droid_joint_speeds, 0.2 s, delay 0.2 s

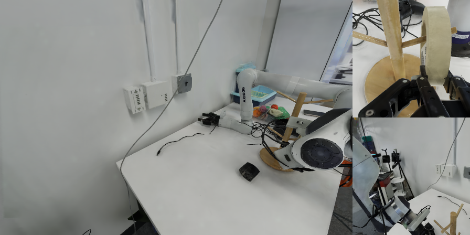R joints 7 25 -15 -134 -89 134 -26, 499 -224 120, 16 -81 -56, -98 -19 -1, 25. Camera 452 456 553, 70 -54 -48, -63 -78 -5

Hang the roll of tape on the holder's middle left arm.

[0.04, -0.16, 0.13, 0.18, 0.98, -0.40, -0.30, 1.00]
